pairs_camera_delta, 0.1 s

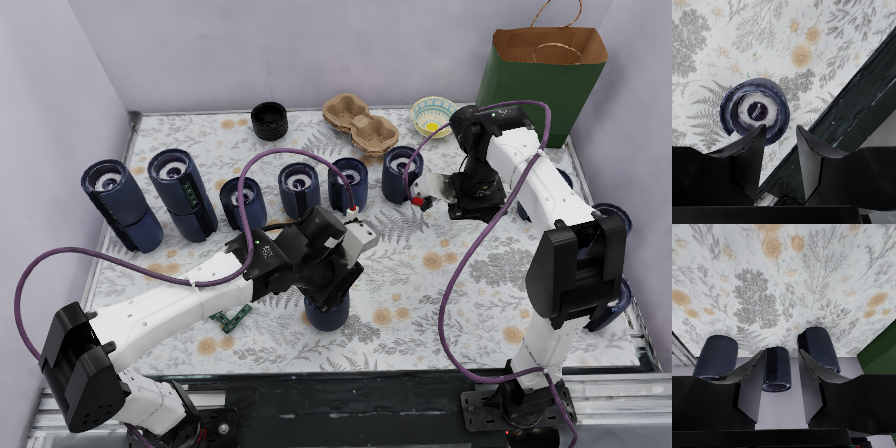R 287 -24 942, 5 50 86, -11 -86 50, 35. L -4 121 869, 49 20 85, 61 62 -49, 34. Camera 952, -3 -54 -84

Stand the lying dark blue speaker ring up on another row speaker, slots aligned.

R: position x=+33 y=-18 z=+0 rotation rx=+0.8 ry=+5.9 rz=+4.0 grip=+1 | L: position x=+19 y=+5 z=-4 rotation rx=+4.1 ry=+4.1 rz=+1.6 grip=+1
